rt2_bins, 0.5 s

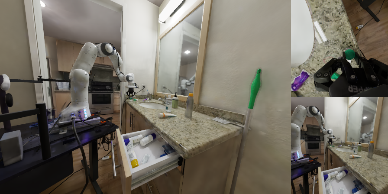R -28 599 57, 1 0 -100, -81 -59 0, 31. Camera 829 -219 232, -58 80 -13, 80 59 5

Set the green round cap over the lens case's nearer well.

0 128 128 123 128 128 128 254
